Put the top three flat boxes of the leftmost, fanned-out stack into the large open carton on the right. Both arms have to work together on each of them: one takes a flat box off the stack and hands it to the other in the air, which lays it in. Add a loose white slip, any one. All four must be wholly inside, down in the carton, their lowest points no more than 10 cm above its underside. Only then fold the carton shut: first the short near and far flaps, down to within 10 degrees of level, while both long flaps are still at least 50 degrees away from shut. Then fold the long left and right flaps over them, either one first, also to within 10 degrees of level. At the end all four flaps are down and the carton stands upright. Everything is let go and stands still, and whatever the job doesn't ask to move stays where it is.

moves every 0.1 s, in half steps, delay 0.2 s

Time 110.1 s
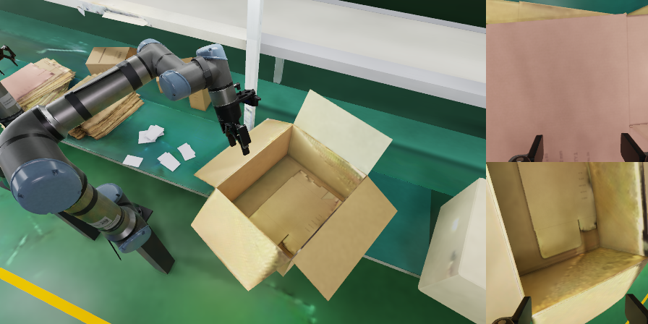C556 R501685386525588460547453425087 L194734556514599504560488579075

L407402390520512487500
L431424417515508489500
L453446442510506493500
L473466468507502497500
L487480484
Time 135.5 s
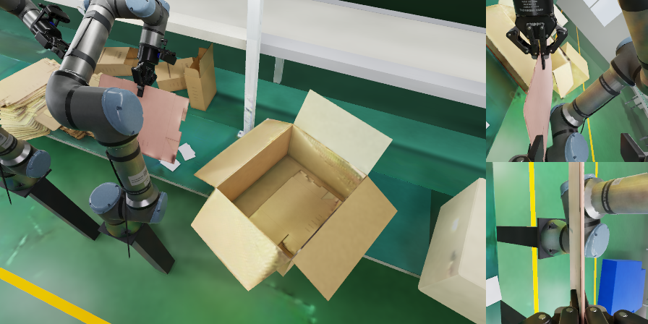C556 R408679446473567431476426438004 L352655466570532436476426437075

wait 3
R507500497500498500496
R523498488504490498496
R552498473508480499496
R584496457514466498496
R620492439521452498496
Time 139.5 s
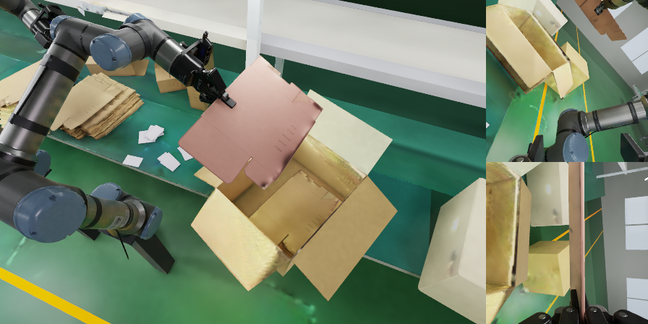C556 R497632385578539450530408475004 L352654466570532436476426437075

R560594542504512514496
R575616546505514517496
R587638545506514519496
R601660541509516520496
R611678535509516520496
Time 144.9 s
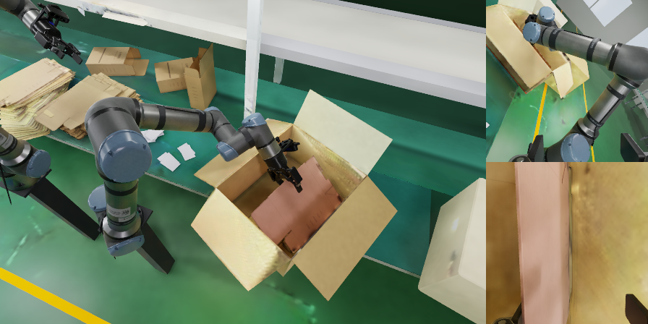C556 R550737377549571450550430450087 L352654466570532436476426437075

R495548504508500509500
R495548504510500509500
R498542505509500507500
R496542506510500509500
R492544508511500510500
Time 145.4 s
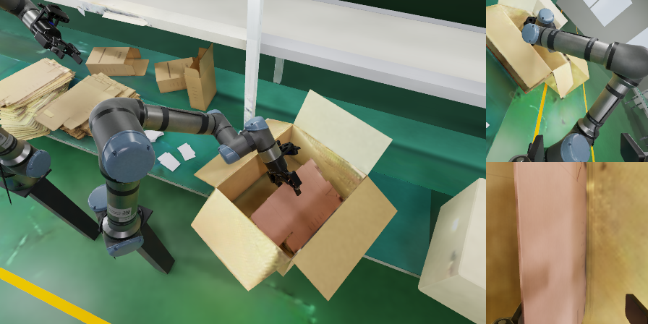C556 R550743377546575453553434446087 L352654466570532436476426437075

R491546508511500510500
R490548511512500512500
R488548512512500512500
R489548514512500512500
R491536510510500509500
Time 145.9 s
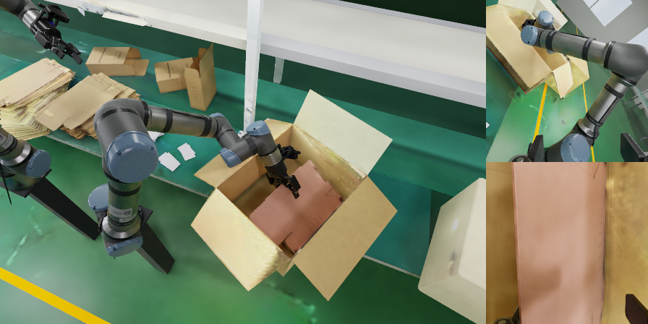C556 R549750379542580458557440443087 L352654466570532436476426437075

R491536510510500509500
R491536510510500509500
R490540513511500510500
R490544513512500512500
R489544514512500512500
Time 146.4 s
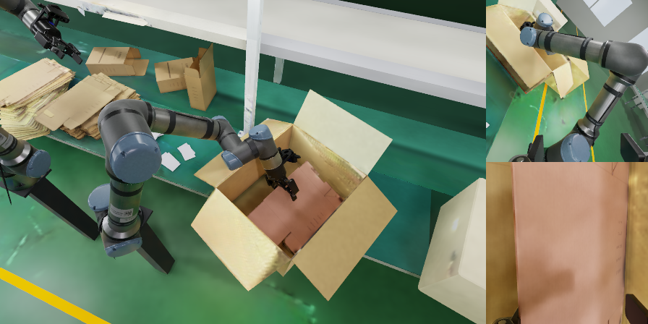C556 R547756380537585462560447440087 L352654466570532436476426437075

R489546514512500512500
R491538510511500510500
R487532516510500509500
R483528521510500509500
R478526525510500509500
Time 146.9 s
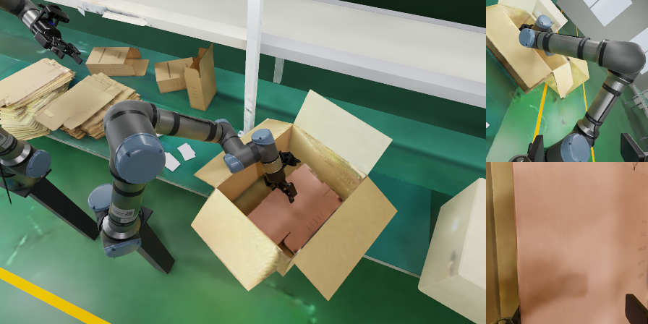C556 R545763382532589467563454437087 L352654466570532436476426437075

R475528528510500509500
R472530530509500511500
R474526526508500509500
R480474520505500507500
R488422512
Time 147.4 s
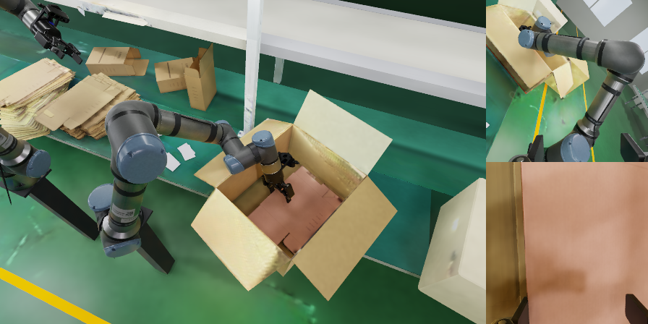C556 R542766386528592472564460435087 L352654466570532436476426437075

R492374508
R498340505
R500324504
R499316503
R499356503
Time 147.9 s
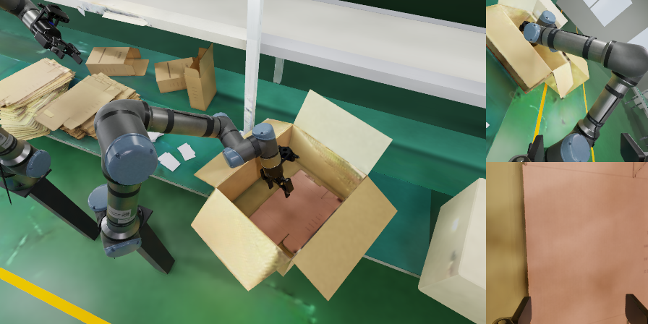C556 R540753387526593473565462434087 L352654466570532436476426437075

R494356502
R490352502500502500500
R470344502499504498500
R452334501498508496500
R424340500496512495500
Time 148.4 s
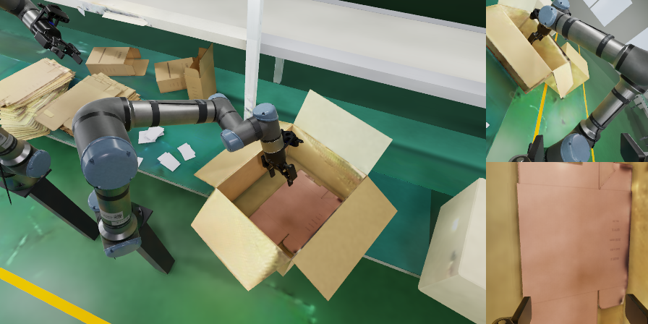C556 R540730387526593473565463434087 L352654466570532436476426437075

R402348499495516493500
R384358498493518494500
R405394498496514495500
R399400498493514494500
R392402497493516494500
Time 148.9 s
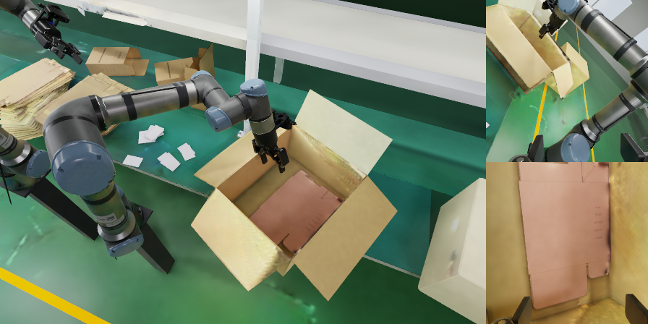C556 R525706387526591468559459430087 L352654466570532436476426437075

R381394497493518494500
R368388496492520492500
R363384496492520492500
R394408496495516493500
R427436497496510495500
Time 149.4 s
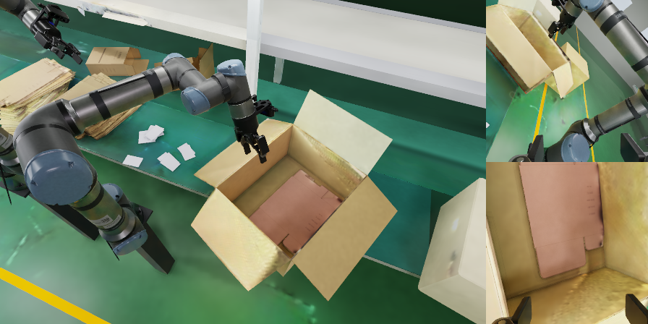C556 R510693387525590463552455427087 L352654466570532436476426437075

R458462499497506497500
R480480498
R491488500
R496492500
R498494501
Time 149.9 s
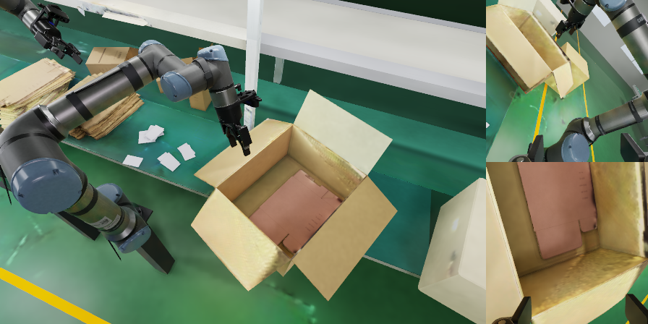C556 R501685386525588460548453426087 L352654466570532436476426437075

hold
hold
hold
hold
hold
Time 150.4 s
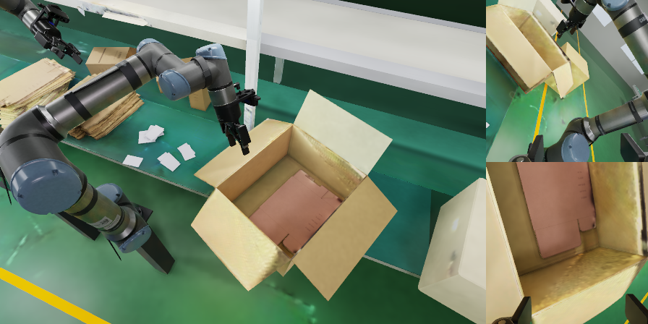C556 R501684386525588460547453426087 L352654466570532436476426437075

R500508509503496501500
R491526534504488505500
R476554571507474512500
R455588618511456519500
R428622662514436527500
R397654699517418534500
R410628663515430529500
R380644681516418532500
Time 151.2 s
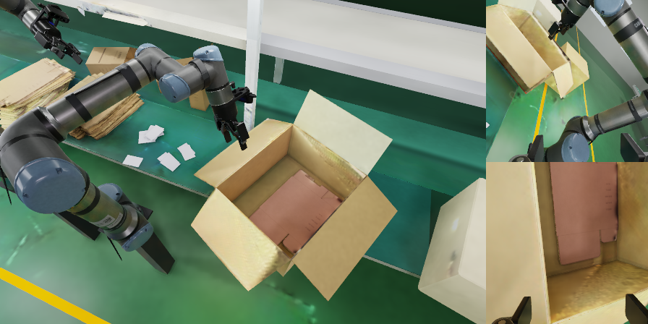C556 R494698405524593472569463438087 L352654466570532436476426437075

R345660691518404536500
R368630653515422529500
R328648666517406534500
R366610617513430525500
R321630630517412530500
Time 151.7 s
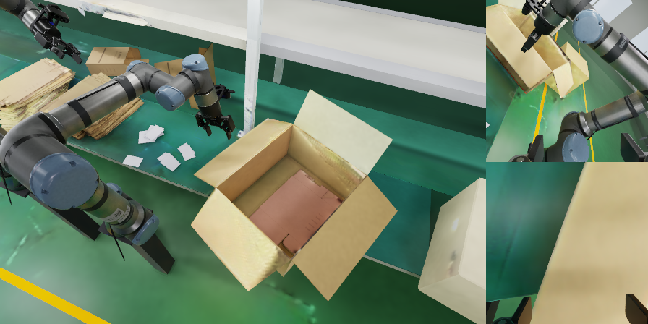C556 R476717429518598488592479468087 L352654466570532436476426437075

R277646629521394534500
R311620602518410527500
R270632593522394532500
R327596560517422523500
R290606549520406526500
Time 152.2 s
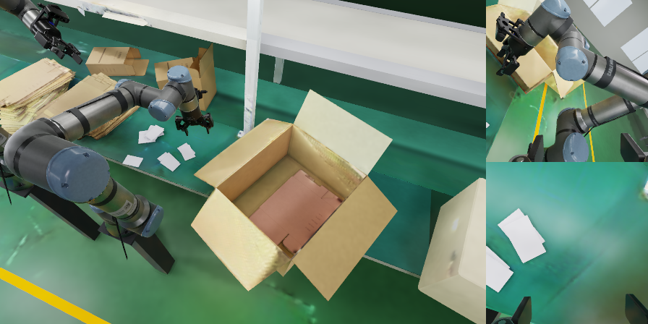C556 R449736448505600503599495513087 L352654466570532436476426437075

R260612530524394531500
R301590519519412524500
R280594500523402527500
R276588475523400529500
R270584456526394530500
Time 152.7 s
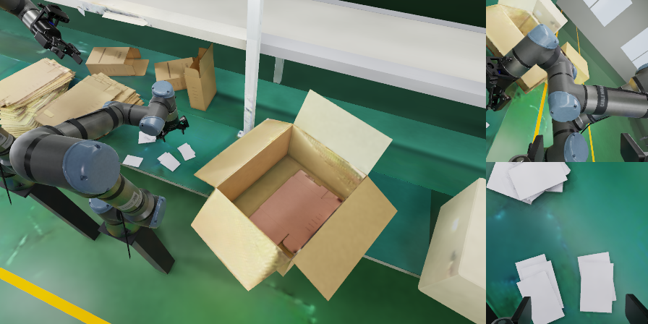C556 R418751455487598512581503558087 L352654466570532436476426437075

R277576438527396532500
R303564428525404528500
R340550428522422525500
R387534440517442519500
R429522457510462513500
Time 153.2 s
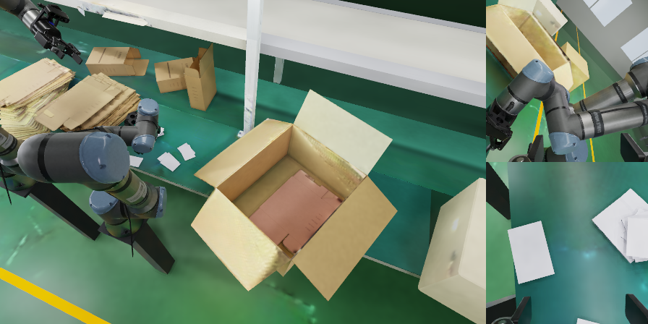C556 R385763448466593513541503591087 L352654466570532436476426437075

R459512472505478507500
R480506485502488504500
R490504491
R495502493
R496502495
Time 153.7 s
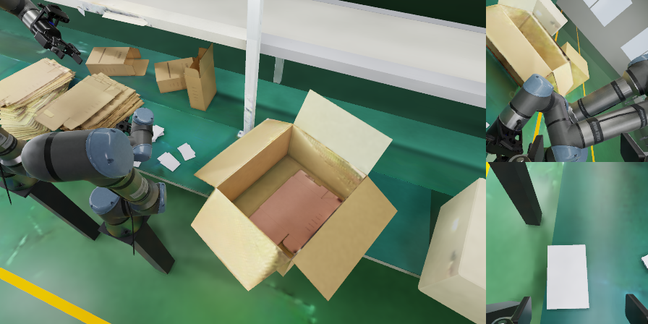C556 R377765443459591511526500597087 L352654466570532436476426437075

R498502496
hold
hold
hold
hold
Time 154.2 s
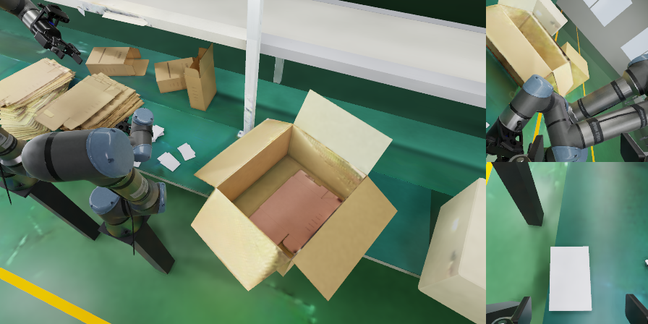C556 R376765442459591510525501597087 L352654466570532436476426437075

R493506503
R473520507
R446536512
R426550515
R413554511
R423548507
R445534504
R466520502
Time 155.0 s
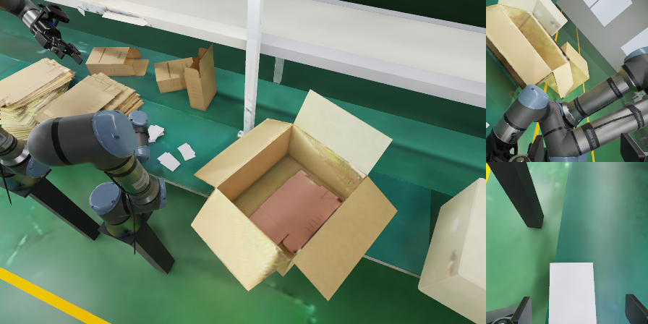C556 R366772444459591510525501597087 L352654466570532436476426437075

R481510502
R492504501
R496502502
hold
hold
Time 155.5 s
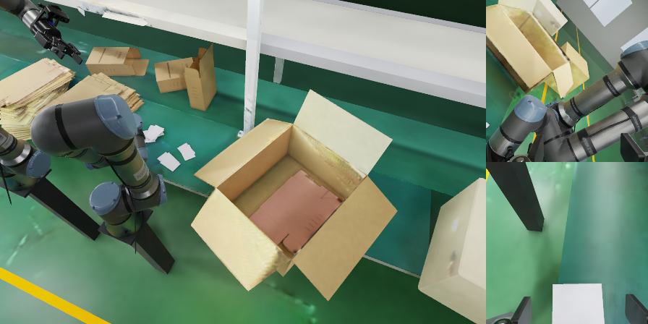C556 R363774444459591510525501597087 L352654466570532436476426437075

hold
R500500500502500499473
R500502500500500500473
R500504500500500500473
hold
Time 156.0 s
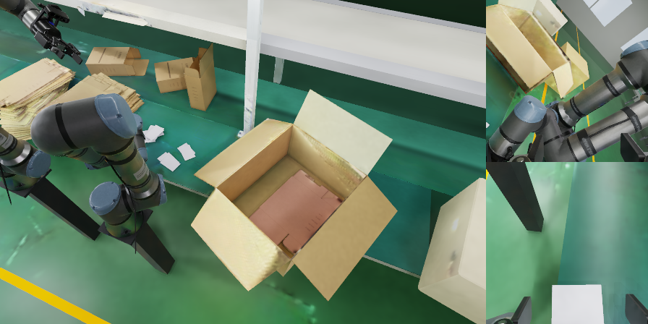C556 R363774444459591510525500597087 L352654466570532436476426437075

R500504500500500500481
R500504500
R500504500
R500504500
hold
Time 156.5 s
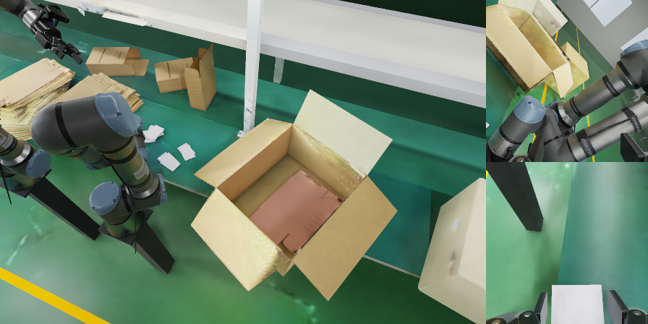C556 R363775444459591510525500597060 L352654466570532436476426437075

R500504500
hold
hold
R500502500
R500502500
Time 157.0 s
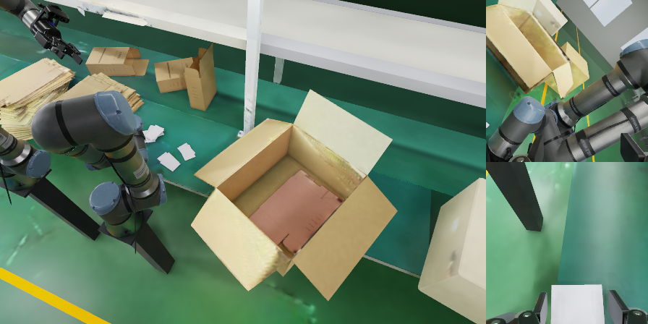C556 R363775444459591510525500597061 L352654466570532436476426437075

R500504500
hold
hold
R500502500
R500502500
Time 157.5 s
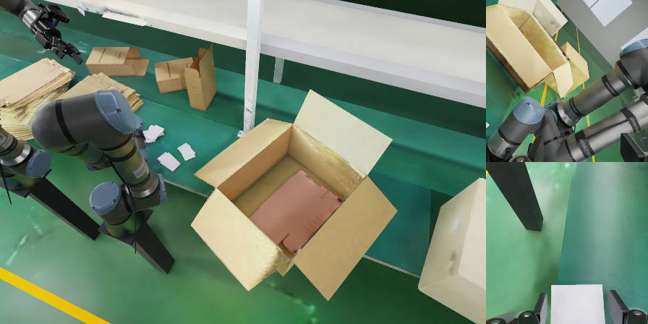C556 R363776444459591510525500597061 L352654466570532436476426437075

R500502500
R500504500
hold
hold
R500502500
